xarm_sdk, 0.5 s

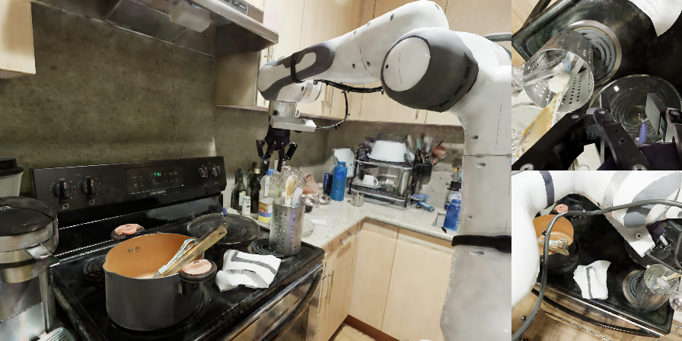R 566 -300 367, 11 -5 -99, 61 79 2, 40. Camera 95 453 515, 57 -80 -18, -80 -59 7
arm.set_servo_cartesian([565.9, -300.1, 366.9, 178.7, 6.7, 142.2])
arm.set_gripper_position(390)

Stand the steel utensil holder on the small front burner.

arm.set_servo_cartesian([555.9, -296.9, 369.3, 179.3, 6.7, 141.4])
arm.set_gripper_position(392)
